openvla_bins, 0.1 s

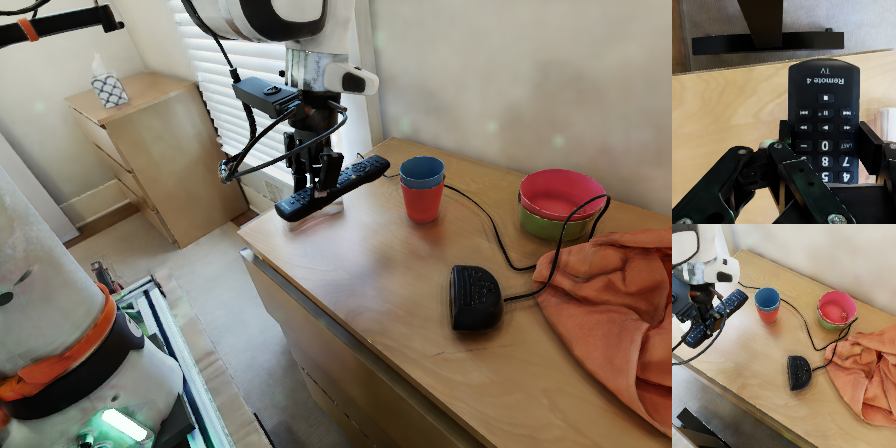R -46 -42 600, -10 89 45, -55 -43 72, 50. Camera 441, -18 -77 -61

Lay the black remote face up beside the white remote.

129 134 133 128 128 129 30
